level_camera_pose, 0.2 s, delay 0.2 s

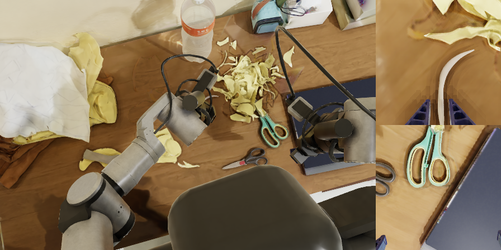R 303 1040 160, -14 98 15, 72 0 70, 102. L 37 1161 275, 24 90 37, 85 -1 -53, 19. Camera 1183, 0 98 18, 100 0 0
R576760290486598515572500570102 L509790319524590537585499447019

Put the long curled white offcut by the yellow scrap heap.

R576760290485598515572500570103 L505773306524590538584500446069
